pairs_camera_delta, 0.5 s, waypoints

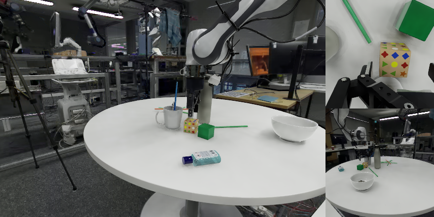R 134 28 762, 0 96 27, -41 24 -88, 86. Camera 305, 1 -97 -26

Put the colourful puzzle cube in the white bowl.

position x=-5 y=+22 z=+14 rotation rx=-0.3 ry=+0.3 rz=+0.2 grip=-1
